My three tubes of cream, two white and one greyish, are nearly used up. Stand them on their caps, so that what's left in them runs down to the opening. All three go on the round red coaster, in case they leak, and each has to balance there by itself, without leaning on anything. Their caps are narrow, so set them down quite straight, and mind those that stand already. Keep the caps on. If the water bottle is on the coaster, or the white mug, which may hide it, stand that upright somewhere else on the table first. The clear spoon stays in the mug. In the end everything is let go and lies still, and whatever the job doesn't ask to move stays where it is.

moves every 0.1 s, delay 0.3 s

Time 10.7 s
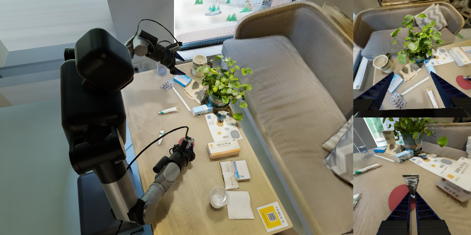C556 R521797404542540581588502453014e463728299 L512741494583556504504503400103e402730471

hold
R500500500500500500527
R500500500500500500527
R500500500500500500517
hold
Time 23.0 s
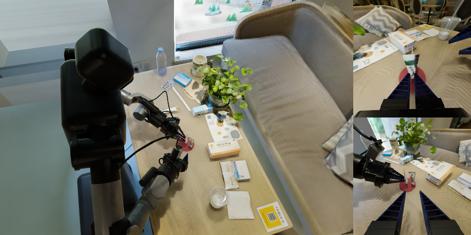C556 R510778382542540581588502453040e454711275 L514794407580541457453500412012e402735461

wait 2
L501501499
L501503500
L501503500
L500503500
L500502500
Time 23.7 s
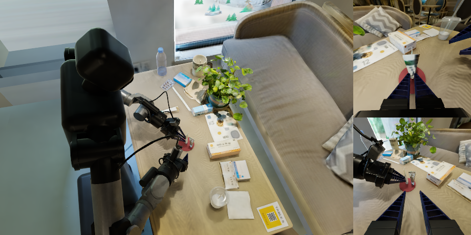C556 R510778382542540581588502453040e454711275 L514794406580541457453501412012e403735461

L500502500
hold
hold
hold
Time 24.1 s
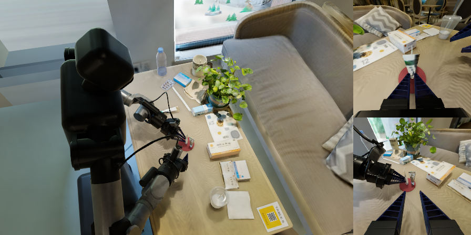C556 R510778382542540581588502453040e454711275 L514795407580541457453501412012e403735461

hold
L501500500500500499528
L500500500500500499528
L500501500500500500518
hold
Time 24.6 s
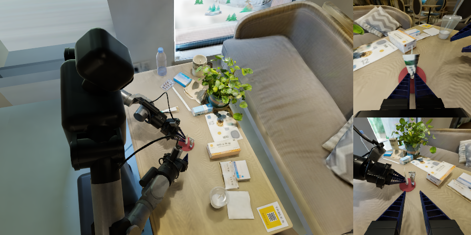C556 R510778382542540581588502453040e454711275 L514795407581541457453501412017e403735461

hold
hold
hold
hold
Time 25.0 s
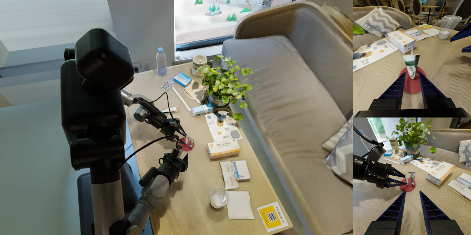C556 R510778382542540581588502453040e454711275 L514795407581540457452501412038e403735461

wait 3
L493496503
L486493507
L475490521502497504500
L468487531504495508500
L471488534506491515500
L476491532509488521500
L483490530508486522500
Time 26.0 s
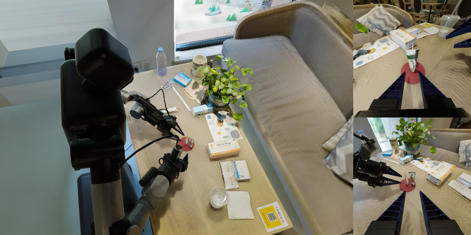C556 R510778382542540581588502453040e454711275 L509793410580543458453501412038e397734463

L486492530507486522500
L488493529507486523500
L490493527506487523500
L491493527504487524500
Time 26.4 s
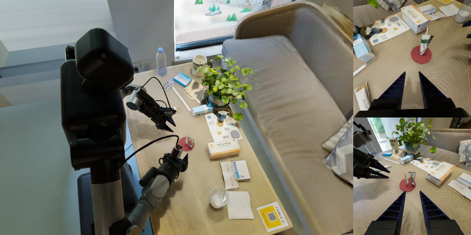C556 R510778382542540581588502453040e454711275 L496791425567572479470500405038e390734457

L491495527503487524500
L491496528502486524500
L490497528501486525500e553491519
L489497529500486525500e556466563
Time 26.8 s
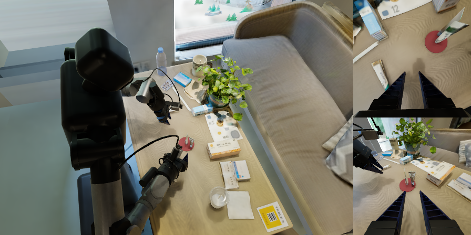C556 R510778382542540581588502453040e454711275 L490789436539592495489500401038e405737455

L489498533500487525500
L487501538500488524500
L486503534498488523500e532469524
L487508530498489520500e525476515
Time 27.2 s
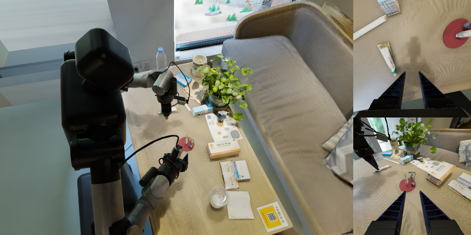C556 R510778382542540581588502453040e454711275 L485788445504600498510498400038e426731466

L491511526498491515500
L492512516498495509500
L496511510499498504500
L499506503e503493506
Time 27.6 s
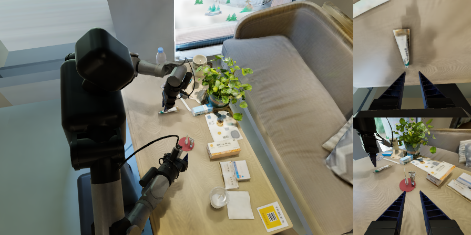C556 R510778382542540581588502453040e454711275 L480790458474596493525499403038e439719477

Le501493507
L500499503
hold
hold
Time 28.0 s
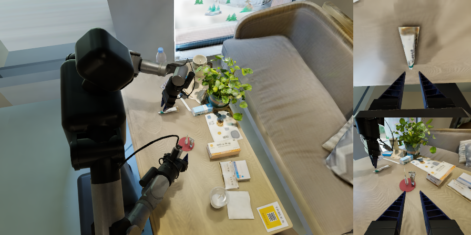C556 R510778382542540581588502453040e454711275 L478794460469594490528499404038e441717477

hold
hold
hold
hold
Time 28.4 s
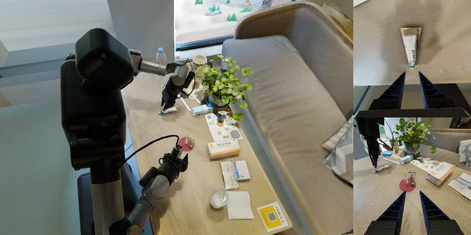C556 R510778382542540581588502453040e454711275 L478794461469595491528500404038e442717478

hold
L500504501
L501507501
L501511501
L502514500e506494502
L502515500e506493503
L501513504502501500500
L500511502
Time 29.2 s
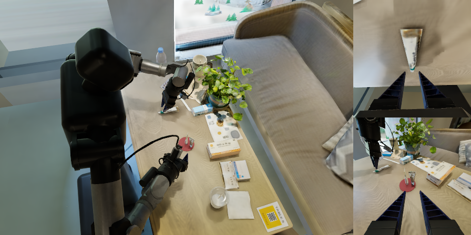C556 R510778382542540581588502453040e454711275 L479797461469595490528499404038e442717477

L501509500
L501506500
L501504499e503495503
Le502494504
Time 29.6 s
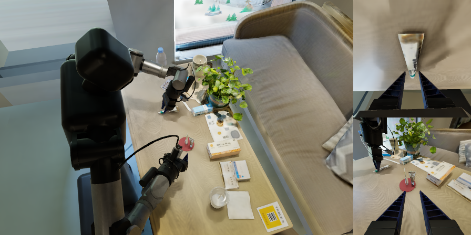C556 R510778382542540581588502453040e454711275 L479802462469595491527500404038e444715477

L500500503
hold
hold
hold
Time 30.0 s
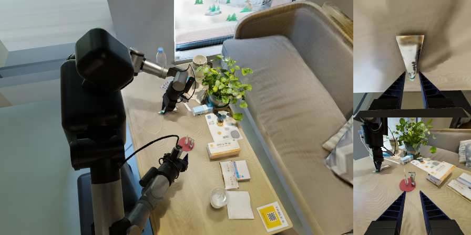C556 R510778382542540581588502453040e454711275 L479803461469595491527500404038e445715477

hold
L500500500500500500495
L500500500500500500495
L500500500500500500492
L500500500500500500492
L500500500500500500492
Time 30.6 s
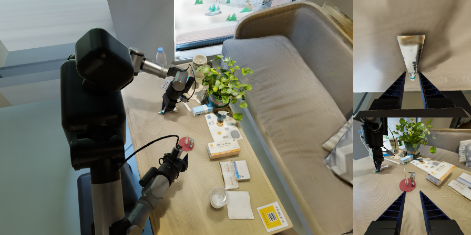C556 R510778382542540581588502453040e454711275 L479803461469595492527500404036e445714477

L500500500500500500492
L500500500500500500492
L500500500500500500492
L500500500500500500492
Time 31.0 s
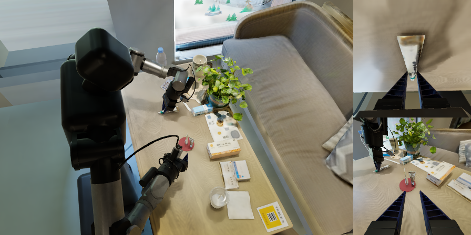C556 R510778382542540581588502453040e454711275 L479803461469595491527500404025e445714477

L500500500500500500492
L500500500500500500495
L500500500500500500495
L501492499500500500506
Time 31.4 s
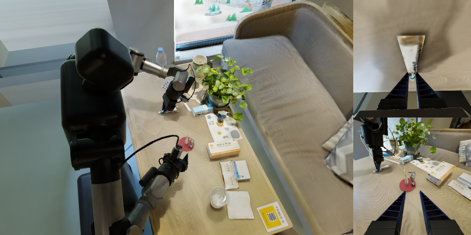C556 R510778382542540581588502453040e454711275 L479803461469595491527500404019e445714478

L501484498
L505474492502504492500
L509468485503508484500
L509475475503512479500e477489524
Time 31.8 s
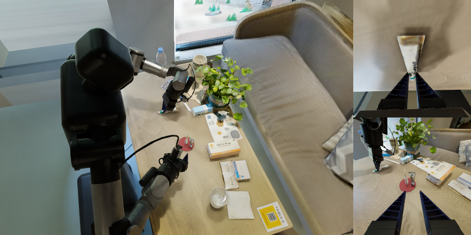C556 R510778382542540581588502453040e454711275 L479801461469595491527500404019e444714479

L511483470504513476500e480492518
L509491468503514476500
L509495468501514476500
L507498470500513476500
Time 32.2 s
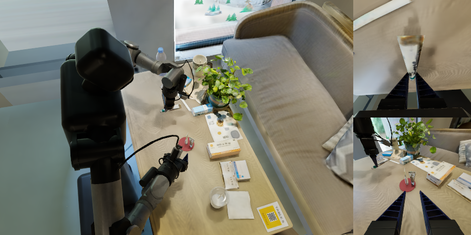C556 R510778382542540581588502453040e454711275 L483791455492600499518500402019e437711486

L506498470499512476500
L505499471498512476500
L505499471497513476500
L504500471496513477500
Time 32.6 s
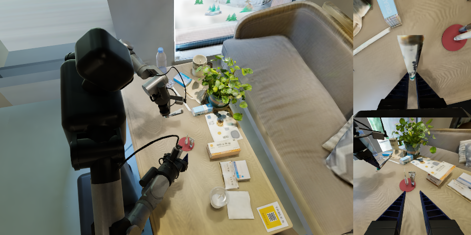C556 R510778382542540581588502453040e454711275 L489789443528596500499500400019e427712489

L505501472495512478500
L505502473494511478500
L506503474494511478500e460515484
L508505473493511479500
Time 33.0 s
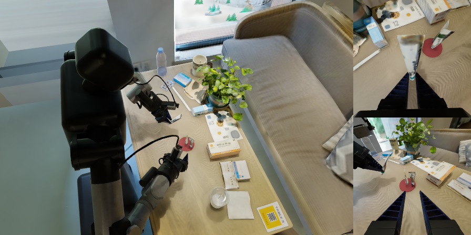C556 R510778382542540581588502453040e454711275 L494788432560579488480500402019e413716488

L512506475492511478500
L515510479492509481500
L515514483493508484500
L518514489495505489500
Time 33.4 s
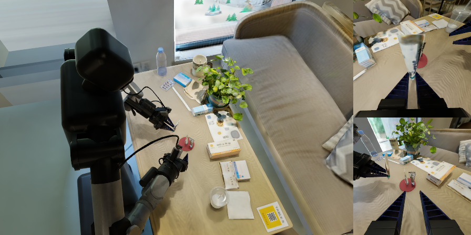C556 R510778382542540581588502453040e454711275 L498787419579552468463500407019e399722481

L517517495497501495500
L515511497
L511507497
L506503500
